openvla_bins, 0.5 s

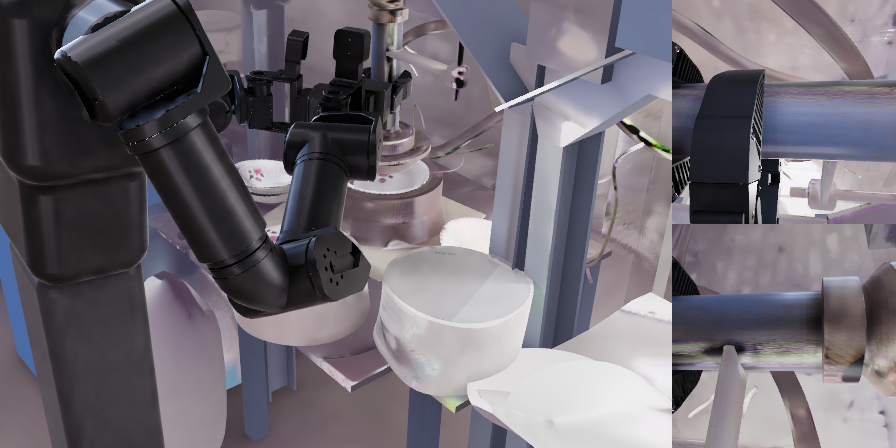R 90 -246 1468, 39 -43 82, 92 19 -33, 45. L 96 -185 1479, 98 14 -17, -22 48 -85, 46. Camera 722, 0 -87 -50

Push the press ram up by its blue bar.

128 109 117 128 128 128 0 128 108 117 128 128 130 1
